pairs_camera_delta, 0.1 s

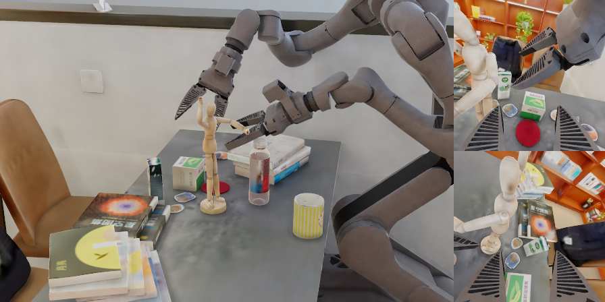R -90 -74 1827, -44 88 -16, -89 -45 -2, 100. L 16 -45 1853, -85 36 38, 14 -53 83, 103. Camera 845, 0 -93 -38

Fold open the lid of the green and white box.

R: position x=-3 y=-4 z=+4 rotation rx=+7.5 ry=-6.3 rz=-2.2 grip=+1 | L: position x=-12 y=-2 z=+11 rotation rx=-5.0 ry=+0.2 rz=+0.9 grip=+1
